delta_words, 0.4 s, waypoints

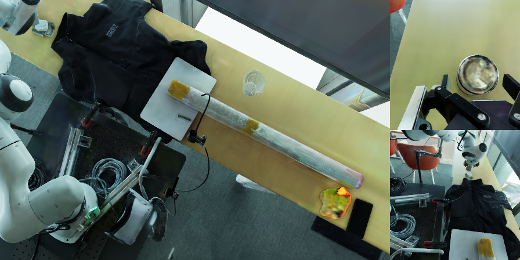R -746 1442 696, -55 80 23, 39 0 92, 89. Camera 1480, 1 99 13, 100 -1 0

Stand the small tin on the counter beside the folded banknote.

R right 74 up 82 near 39 tipaway 0 open 1
